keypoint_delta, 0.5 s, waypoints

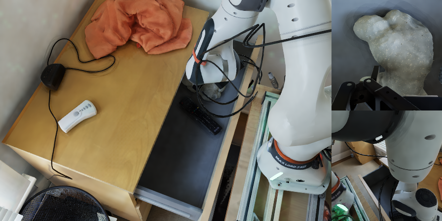R 165 1184 744, -7 100 3, -67 -2 -74, 88. Camera 1001, 0 89 46, 100 0 0

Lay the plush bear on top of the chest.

R498524505495498504502502510
